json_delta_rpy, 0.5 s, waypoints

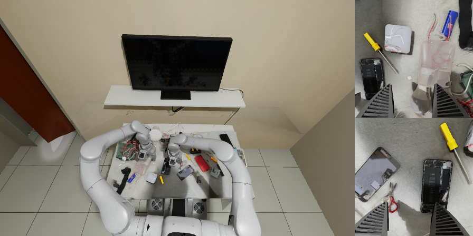R 505 62 78, 13 -1 -99, 7 100 0, 79. L 486 247 132, 5 -1 -100, 17 99 0, 75. Camera -78 30 1247, 66 3 -75, 8 -100 3

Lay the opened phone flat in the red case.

{"right": {"position": {"x": 8.8, "y": 47.7, "z": -31.0}, "rotation": {"roll": 0.0, "pitch": 1.5, "yaw": -1.2}}, "left": {"position": {"x": -6.0, "y": 49.7, "z": 3.9}, "rotation": {"roll": 0.0, "pitch": -0.5, "yaw": -1.3}, "grip": 0.63}}
